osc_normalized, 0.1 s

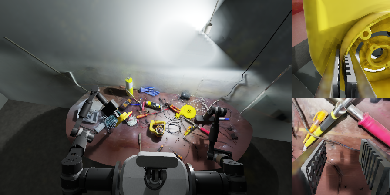R 489 -427 155, 3 0 -100, -1 -100 0, 34. L 473 267 270, -61 -68 -40, 19 -62 76, 4. Camera -97 49 1439, 55 0 -83, 3 -100 2

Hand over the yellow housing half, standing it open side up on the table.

[0.000, 0.000, 0.000, 0.000, 0.000, 0.000, 0.19, 0.020, 0.007, 0.047, -0.009, 0.050, 0.029, 1.00]
